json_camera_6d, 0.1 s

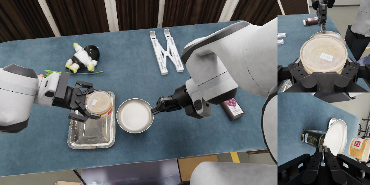R 65 67 756, -73 43 53, -65 -23 -72, 3. L -141 45 731, 88 26 41, -2 87 -49, 80. Camera 824, -1 -49 -87
{"right": {"position": [0.065, 0.067, 0.756], "rotation": [0.185, 0.873, -0.451, -0.654, -0.233, -0.720], "gripper": 0.003}, "left": {"position": [-0.141, 0.045, 0.731], "rotation": [0.481, -0.422, -0.768, -0.025, 0.870, -0.493], "gripper": 0.080}}

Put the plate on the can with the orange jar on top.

{"right": {"position": [0.062, 0.073, 0.769], "rotation": [0.194, 0.870, -0.453, -0.645, -0.235, -0.727], "gripper": 0.000}, "left": {"position": [-0.095, 0.053, 0.729], "rotation": [0.490, -0.419, -0.764, -0.014, 0.873, -0.487], "gripper": 0.040}}
